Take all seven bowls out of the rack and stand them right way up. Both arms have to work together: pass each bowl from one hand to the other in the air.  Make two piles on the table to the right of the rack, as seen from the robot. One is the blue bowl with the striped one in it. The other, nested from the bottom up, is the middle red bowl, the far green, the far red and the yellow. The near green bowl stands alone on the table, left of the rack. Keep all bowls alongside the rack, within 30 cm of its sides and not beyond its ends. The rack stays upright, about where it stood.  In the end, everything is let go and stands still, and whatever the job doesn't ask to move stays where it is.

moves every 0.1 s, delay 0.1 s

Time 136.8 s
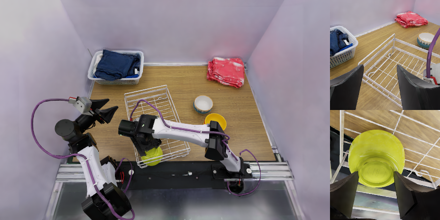C560 R483683305491599510583502556058 L444639345563491577577498437056

R505446520504498512490
R504446510504497513490
R503434504505497516490
R503425502506497518490
R503424503506498518490
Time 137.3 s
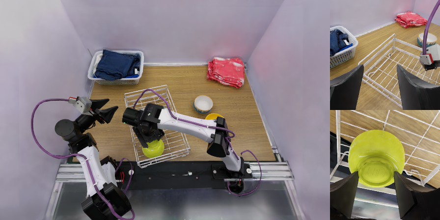C560 R485676312488599511584504555058 L444639345563491577577498437056

R506431510503501521490
R510440517499503524490
R513449525496506527490
R509454529495506530490
R502457529495505533490
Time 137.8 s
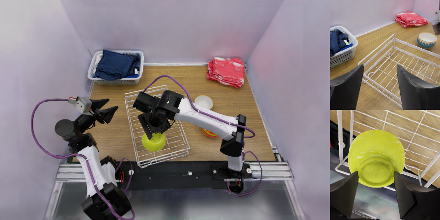C560 R490660317470595511585521549058 L444639345563491577577498437056

R497459527496504534490
R495461527496504535490
R495459529497504536490
R495458530497504537490
R495456530498504537490
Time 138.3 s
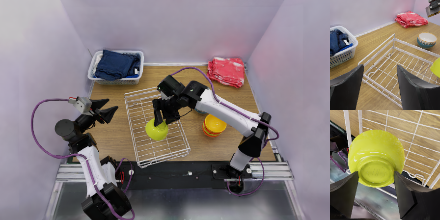C560 R496657329447585506581548534058 L444639345563491577577498437056

R495456530498504537490
R495455530499504537490
R496454530499504537490
R498453530500504537490
R499452530500503537490
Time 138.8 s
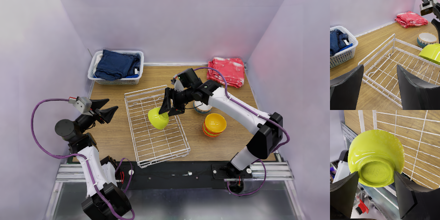C560 R500657343426567507567573516058 L444639345563491577577498437056

R500451530501503537490
R501450530502503537490 L512501501500506500500
R502449530503503536490 L524502503500512500500
R503449529503503535490 L537503505500518500500
R504450529504503533490 L543503507500521501500
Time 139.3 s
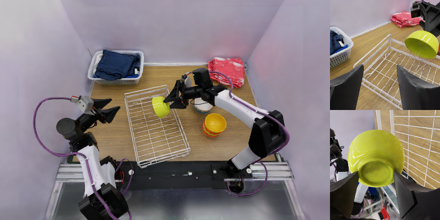C560 R504655356410542513542591499058 L448639346569491572572497431056

R501455520505500527490 L530501506502514501500
R500462516506499522490 L530500506503514501500
R500466513505499520490 L532502507503515501500
R501469509506499516490 L530500505504513501500
R503472511505500516490 L534499505504515501500
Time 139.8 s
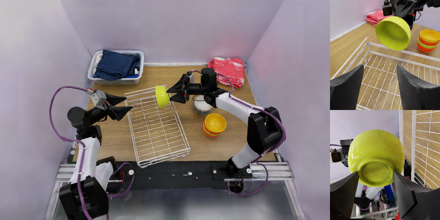C560 R505650364404520519519598493058 L463641348585492553553494415056

R505472513505501515490 L535498505504515501500
R504474511506500514490 L529497505505513501500
R503475506507499510490 L533499505504514501500
R501475501508498508490 L534500505504514501500
R500475498508498506490 L528498504504511501500
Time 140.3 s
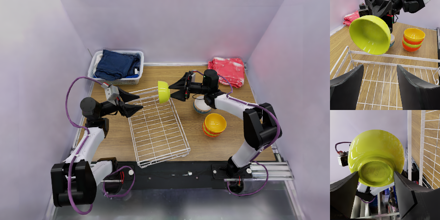C560 R507649369403510521508599490058 L476642350593492535534494406056

R500477498508498505490 L532498504504509500500
R500480498508499504490 L530499503504505500500
R500482499507499504490 L526498504504504500500
R500484499506499503490 L525499504503502500500
R500487500505500502490 L520501506
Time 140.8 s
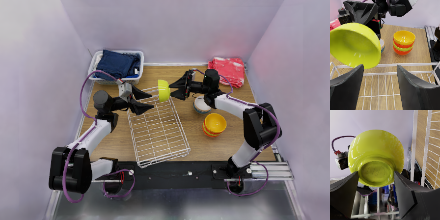C560 R507646368402506520505600493058 L489642350597491521521497402056

R500490500503500501490 L520502505
R500491501 L515503503
R500492501 L511504505498497501500
R500493501 L509504505498497501500
R501495500 L511504504
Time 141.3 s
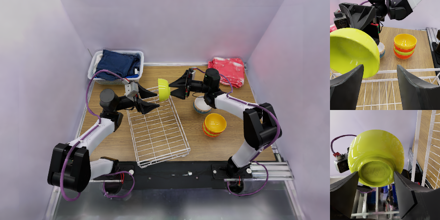C560 R506644368402504520504600496058 L494641351597490521521499402056

R501497499 L511505503
R501498499 L508505503
L508504502
L508503502
R500503501 L509503501
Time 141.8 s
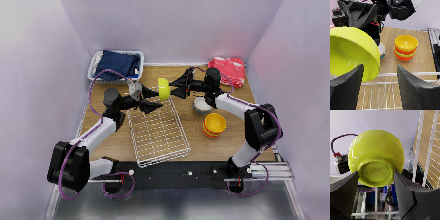C560 R507642368402503520503600497058 L498641351597491523523498403056

R500503501 L506504501
R500502501 L504504501
L502504501
L502504501
L502504500
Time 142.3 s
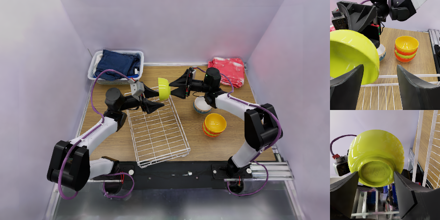C560 R507643368402504520503600496058 L500641352597491523523498403056

L502503500
L501502499
hold
hold
hold
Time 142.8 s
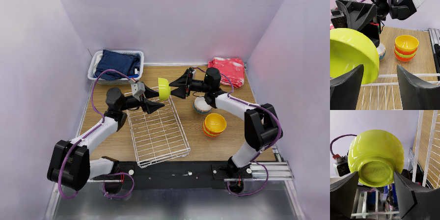C560 R507643368402504520503600496058 L500642352597492523523497403056

hold
hold
L500500502501501500460
L499499503501501500460
L500499503501501500460
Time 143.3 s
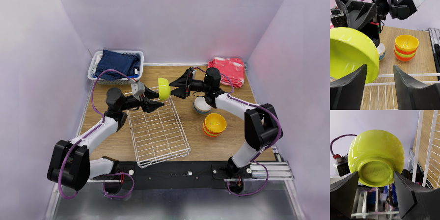C560 R507643368402504520503600496058 L500642352597492523523497403032

L499499501501501500481
L499498500501501500488
L499498500501501499495
L499498499500501499495
L499499499500501499495
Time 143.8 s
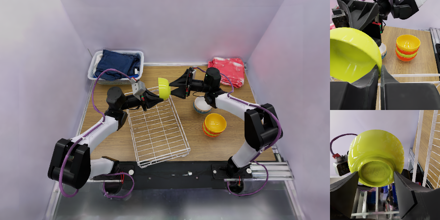C560 R507643368402504520503600496058 L500642353597492524524498403005

L500499498
L500499498
L500499497
L500499497
L500499497
